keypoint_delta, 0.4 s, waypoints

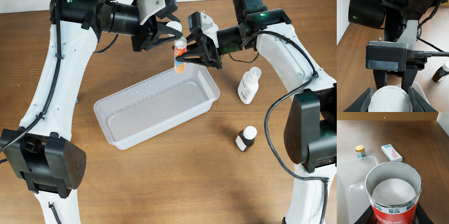R 19 684 419, -94 33 -8, -9 -2 100, 30. L 8 585 417, 87 47 15, 17 1 -99, 33. Camera 894, -1 93 37, 100 1 0

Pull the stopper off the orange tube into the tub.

R491512552496502539509510511 L480533478465549518463549493
